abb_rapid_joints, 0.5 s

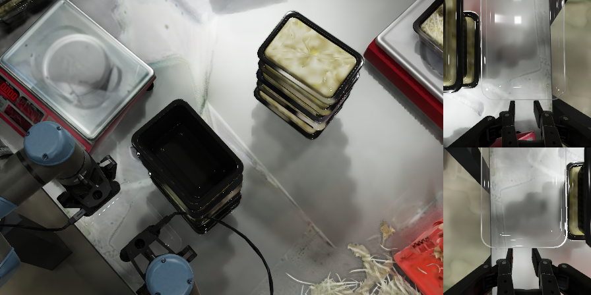R joints -21 -78 -133 -52 93 -20, 247 -43 128, 1 17 -99, 100 -2 1, 33. L joints -93 -60 -141 -67 82 88, 250 173 129, 0 -17 -99, -100 2 -1, 33. Camera 263 -194 1519, 17 18 -97, 73 -68 0
T_ROB_R: MoveAbsJ [-21.0,-77.8,-132.9,-51.7,93.5,-19.9], vmax, fine, tool0;
T_ROB_R: g_MoveTo 33.0;
T_ROB_L: MoveAbsJ [-93.1,-60.3,-140.9,-67.3,81.8,87.6], vmax, fine, tool0;
T_ROB_L: g_MoveTo 33.3;

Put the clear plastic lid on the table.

T_ROB_R: MoveAbsJ [-21.7,-91.1,-140.4,-30.9,93.7,-21.5], vmax, fine, tool0;
T_ROB_R: g_MoveTo 32.9;
T_ROB_L: MoveAbsJ [-93.0,-73.5,-151.6,-43.4,81.3,86.7], vmax, fine, tool0;
